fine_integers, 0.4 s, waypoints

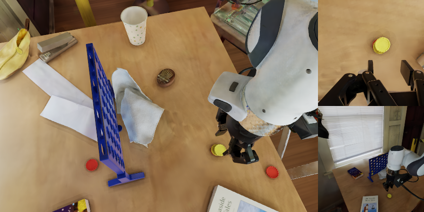R 505 85 93, 7 -3 -100, 48 87 1, 47. Camera 714 81 587, -30 -32 -90, -73 68 -1
50451,8470,9288,7687,29695,-108,4742

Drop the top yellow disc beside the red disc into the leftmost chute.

49980,8846,2588,7906,30373,15,4671
